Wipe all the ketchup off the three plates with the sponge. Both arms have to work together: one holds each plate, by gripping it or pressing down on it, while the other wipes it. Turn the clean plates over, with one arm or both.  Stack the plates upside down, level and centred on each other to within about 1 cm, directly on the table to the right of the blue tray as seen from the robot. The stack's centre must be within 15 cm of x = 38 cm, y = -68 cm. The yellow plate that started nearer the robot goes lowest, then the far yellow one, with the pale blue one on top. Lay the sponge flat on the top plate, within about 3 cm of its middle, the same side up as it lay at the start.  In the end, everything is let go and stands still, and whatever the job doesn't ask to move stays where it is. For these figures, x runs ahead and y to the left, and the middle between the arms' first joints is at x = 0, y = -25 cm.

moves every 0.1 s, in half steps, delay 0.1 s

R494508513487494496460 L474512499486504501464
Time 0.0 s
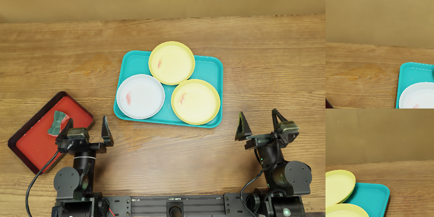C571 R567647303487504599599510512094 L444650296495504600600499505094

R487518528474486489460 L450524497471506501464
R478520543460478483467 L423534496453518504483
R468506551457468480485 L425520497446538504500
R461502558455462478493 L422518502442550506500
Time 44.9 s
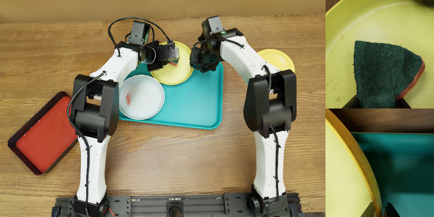C571 R528695362466593515593536488004 L502689368560572534517530406028

L492516474483472505490
L487512496480504509490
L482486507486514508490
L490468512500514502490
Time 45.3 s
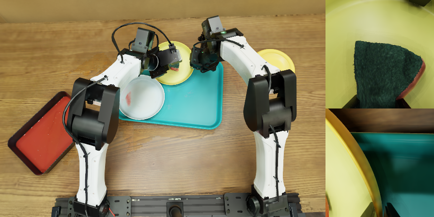C571 R528695362466593515593536488004 L503689363555577533526522406028

L481426507502512500490
L473392503500512500490
L426388515506508499490
L381400527513504498490
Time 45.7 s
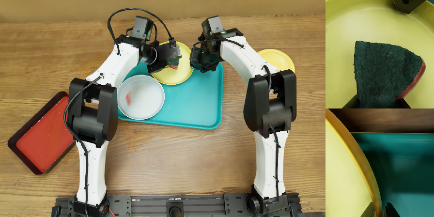C571 R528695362466593515593536488004 L501681362556580524519516403028

L349420525513502498490
L342422528514502499490
L378428523516504499490
L414444517514508499490
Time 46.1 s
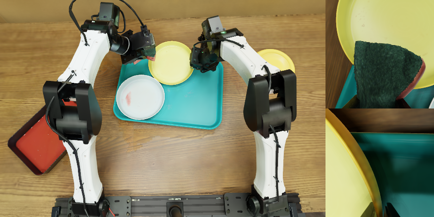C571 R528695362466593515593536488004 L477671366555579525521516404028

L452470506508508499490
L481488503506506499490
L494506497
L495512495
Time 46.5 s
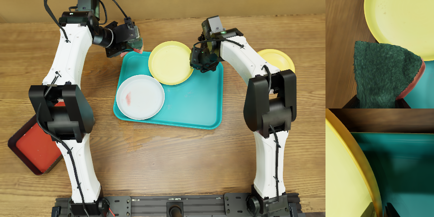C571 R528695362466593515593536488004 L469664368556578529518522404028

L495512495
L495512495
L495512495
L497512495
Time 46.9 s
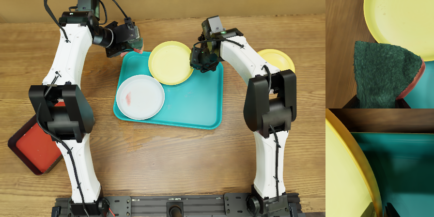C571 R528695362466593515593536488004 L469664367557577529518523404028

L499510496
L498508498
L498504498
hold
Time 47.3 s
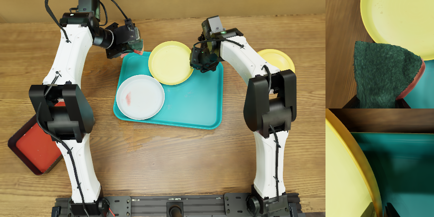C571 R528695362466593515593536488004 L469665367557578528518521404028

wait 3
R502492500 L484502485498502500490
R506482501 L469502468498504500490
R509460504500500498496 L445500445496506501490
R515442507502498498496 L429480432499508504490
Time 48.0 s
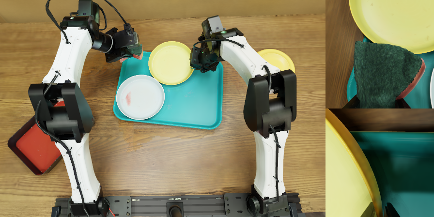C571 R529694361467593514593535488004 L467671363557579523517516403027

R520408514512492488496 L420454425505510505490
R524376523524486480496 L422442425511514504490
R547354535537476466497 L425448421511516504490
R560334541548468458497 L425462419509516504490
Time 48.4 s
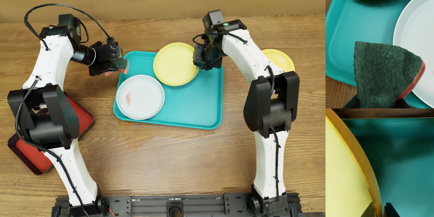C571 R535688359480597510597521488003 L454672350557580517514510402027

R571326545555460455497 L425470419505516505490
R579320545558456451497 L425470421505516505490
R586322540556454451497 L436470436509516506490
R593334535552454448497 L447470446511514508490
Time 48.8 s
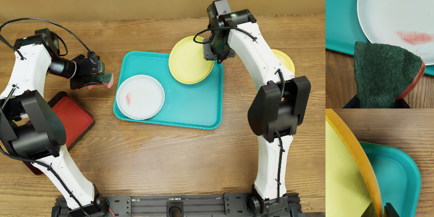C571 R549674364507597525599491506003 L441671337558580511509507401027

R598350530548456448497 L470470466511512508490
R599364524545454445497 L485472481509508508490
R598372520543454443497 L494472491507506507490
R597376516541454442497 L495474493505504507490
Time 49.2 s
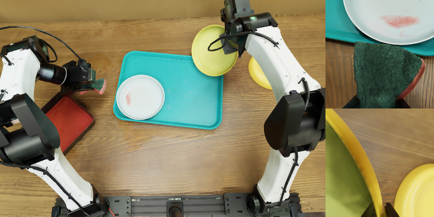C571 R567661370529583548589458517003 L436671332559580510505509401027

R595378513537454440497 L495474493505502507490
R593382513536452437497 L495474495505502507490
R591390512534452435497 L494476497505500507490
R587398512533452433497 L496484497
